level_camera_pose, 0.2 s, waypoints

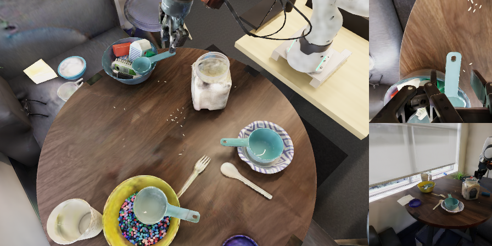R -55 521 542, -22 97 -5, 45 5 -89, 47. Camera 626, -1 89 46, 100 1 0
R486630386478597495545505411047

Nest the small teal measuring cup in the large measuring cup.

R487631385478597492547503412046
